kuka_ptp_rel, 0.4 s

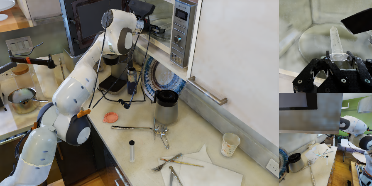R joints 23 33 7 -39 -19 138 -165, 786 355 588, 89 26 -38, 28 -96 0, 49. Camera 176 -581 1032, 37 70 -60, 88 -47 0

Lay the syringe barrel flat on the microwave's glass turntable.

PTP_REL {A1 -0.12, A2 -0.23, A3 0.16, A4 -0.37, A5 -0.07, A6 0.12, A7 0.09}
GRIP(8.5)
